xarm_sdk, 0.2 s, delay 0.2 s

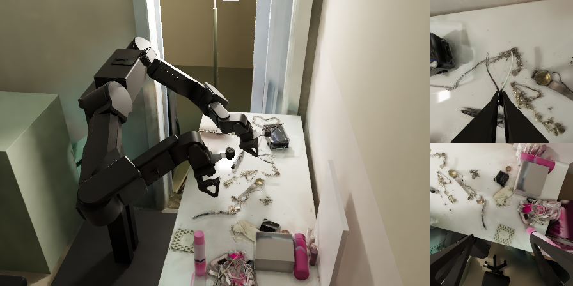R 358 -338 237, 32 9 -94, 25 -97 0, 99. L 504 68 71, 44 1 -90, -10 -99 -6, 8. Camera 455 -1309 1062, -8 82 -56, 100 9 0
right.set_servo_cartesian([357.6, -338.0, 237.3, -179.7, -19.5, 14.3])
right.set_gripper_position(843)
left.set_servo_cartesian([504.1, 68.2, 70.7, -176.2, -26.0, -7.4])
left.set_gripper_position(67)

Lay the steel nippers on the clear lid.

right.set_servo_cartesian([357.7, -338.0, 237.4, -179.8, -19.6, 14.2])
left.set_servo_cartesian([534.2, 131.7, 91.3, -176.9, -31.6, 4.8])
left.set_gripper_position(0)
